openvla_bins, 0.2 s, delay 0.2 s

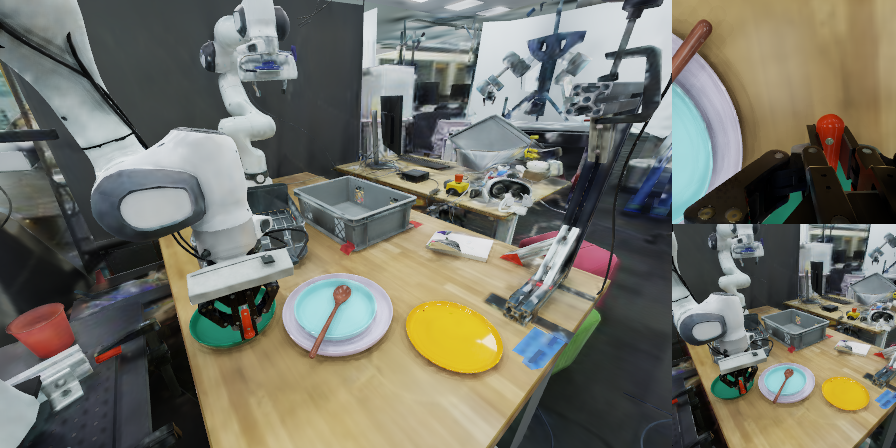R -159 193 489, 6 92 38, -90 22 -38, 18. Camera 447, -5 -90 -43

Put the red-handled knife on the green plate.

129 138 132 128 128 128 0
